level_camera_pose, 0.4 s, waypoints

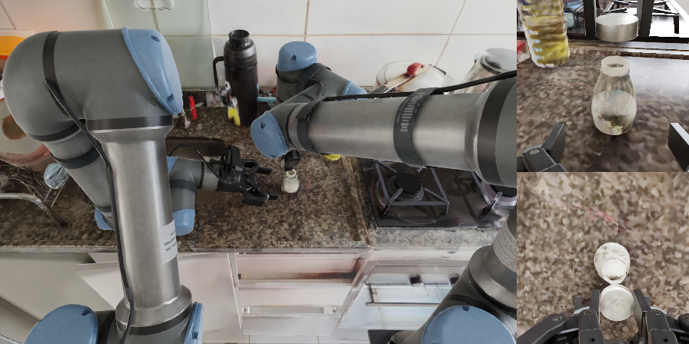R 70 639 576, 0 100 0, 16 0 -99, 31. L 39 725 571, 91 38 15, 16 0 -99, 87. Camera 758, -1 76 65, 100 1 0
R517660394500600500516500401031 L510681393591538515516500401087

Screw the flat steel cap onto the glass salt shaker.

R520662395500600500516500401000 L513682393591538515516500401088
